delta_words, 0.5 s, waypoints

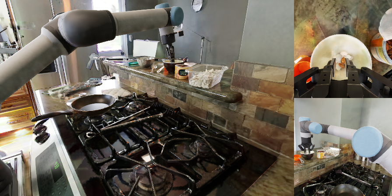R 145 162 1003, 22 98 0, 1 -1 -100, 20. Camera 392, 0 35 94, 100 1 0

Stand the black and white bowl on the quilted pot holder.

R left 20 up 55 near 15 tipaway 3 cw 6 tipleft 1
